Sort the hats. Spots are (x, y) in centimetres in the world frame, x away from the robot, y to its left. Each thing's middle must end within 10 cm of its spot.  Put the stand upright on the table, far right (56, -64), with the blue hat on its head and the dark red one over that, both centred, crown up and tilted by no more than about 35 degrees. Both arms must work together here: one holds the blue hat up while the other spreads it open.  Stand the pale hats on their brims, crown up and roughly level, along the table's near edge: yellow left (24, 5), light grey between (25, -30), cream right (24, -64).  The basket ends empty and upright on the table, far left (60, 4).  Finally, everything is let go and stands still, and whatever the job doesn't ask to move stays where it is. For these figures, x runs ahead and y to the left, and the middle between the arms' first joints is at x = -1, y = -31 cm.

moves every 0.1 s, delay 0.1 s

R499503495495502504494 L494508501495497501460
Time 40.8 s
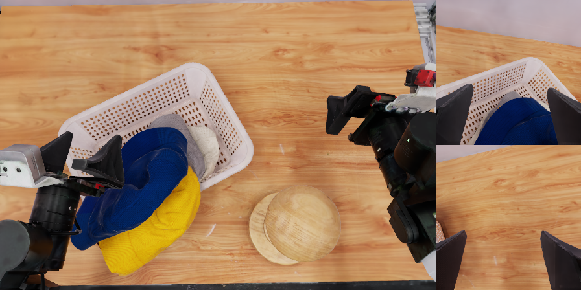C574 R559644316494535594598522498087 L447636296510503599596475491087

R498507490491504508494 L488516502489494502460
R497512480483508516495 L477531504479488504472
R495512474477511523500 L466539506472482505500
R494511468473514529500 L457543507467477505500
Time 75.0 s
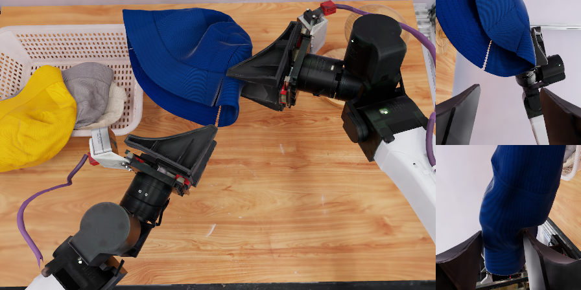C574 R506625317408519534518598492047 L496630293544504590503400503070

hold
hold
hold
hold
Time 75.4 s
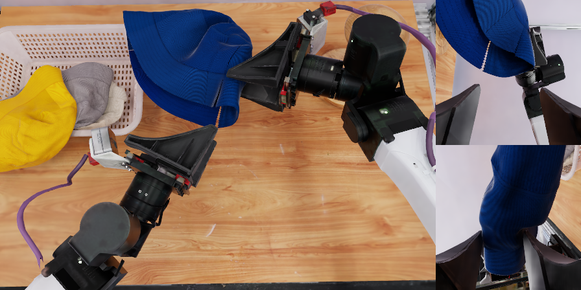C574 R506625317408520534518598492047 L496630293544504590503400503070

L500500500500500500460
L500500500500500500460
L500500500500500500460
L500500500500500500468
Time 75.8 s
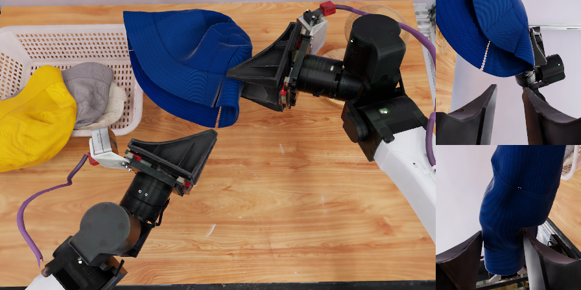C574 R506625317408520534518598492047 L496630293544504590503400503029

L500500500500500500473
L500500500500500500489
hold
hold
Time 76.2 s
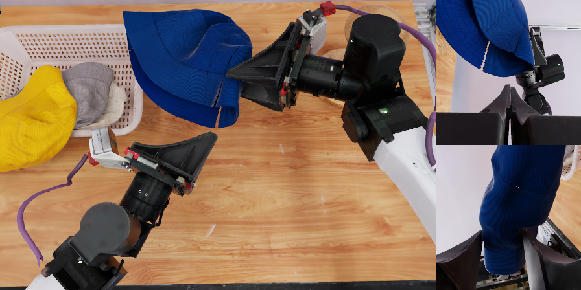C574 R506625317408520534518598492047 L496630293544504590503400503000

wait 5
L504503509501498501500
L507506517502496502500
L510505524502496502500
L509495528503496500500
L508479530506497496500
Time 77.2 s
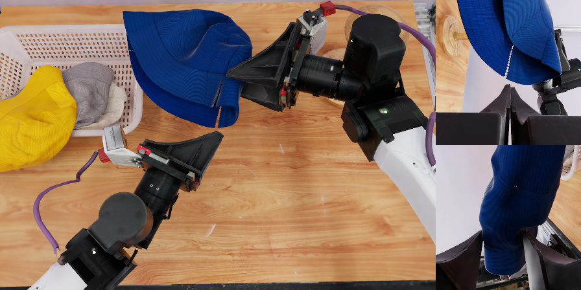C574 R506625317408520534518598492047 L499638296543511590510401507000

L506471532507497494500
R499500498 L504471534507497494500
R495500493499497501490 L502471535507497494500
R491499487498494501490 L495470535507497493500
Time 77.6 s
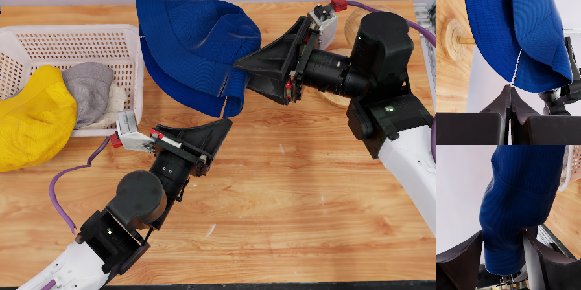C574 R509625322411520542519598493047 L502640303543512589512401508000

R489500483497492502490 L490468536507497493500
R486500478495490502490 L479466538507497493500
R485501475494488503490 L471464541508495493500
R484503471492486503490 L459461544508493493500
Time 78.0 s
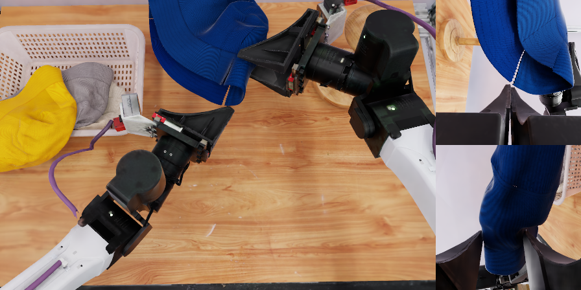C574 R511624325414519548520598498047 L502640308548513587511401508000

R484505470491486502490 L448459548508490493500
R484507469490485502490 L444449552508489493500
R486507471490486502460 L452438548509492493500
R492508477491489501460 L463428543510495493500
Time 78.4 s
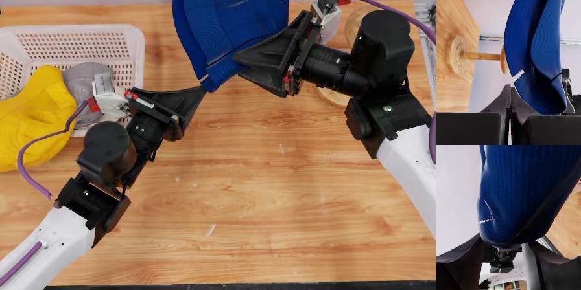C574 R508623323412517544518598498042 L490639318544515588511401511000

R497510483492493500460 L467421542511496493500
R499511488493496499460 L474416539512497493500
R500511492493498498461 L477412537513497492500
R502508499497502498500 L487422528510500493500
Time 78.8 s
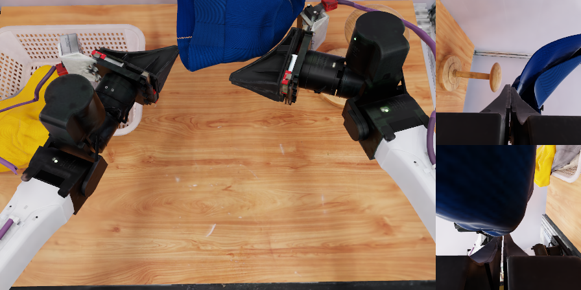C574 R506624317407518533517598493002 L480625331539511591509401508000

R503502504501504499500 L494447522504502496500
R503498506504504500500 L495473520
R503494507505504500500 L494484517496501499500
R503492507505504500500 L494490511497501499500
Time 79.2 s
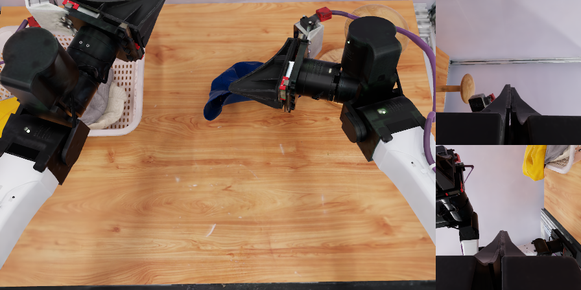C574 R506627316408522531519597488000 L478608338540503592506400500000

R503491506505503500500 L495488505
R502491505505502501500 L495489502
R502491503504501501500 L495488502
R502493502503501501500 L495486503502499497500
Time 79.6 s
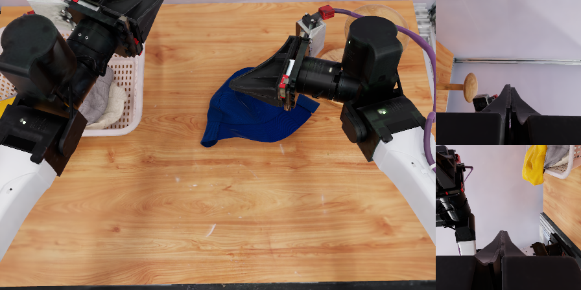C574 R506627317408521534519598490000 L478608340541507591507400504000

R501495501 L494486503502499497500
R501497500 L495486503502499497500
L496490502
L499496501
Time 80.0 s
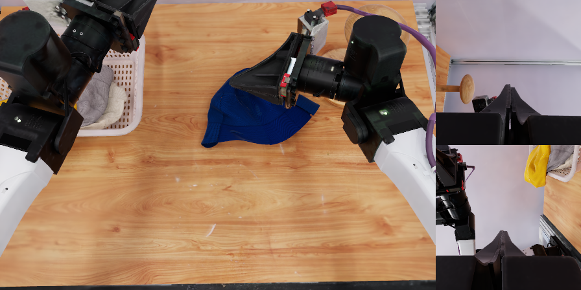C574 R506625317408519535518598493000 L476605340541504591506400502000

hold
hold
hold
hold
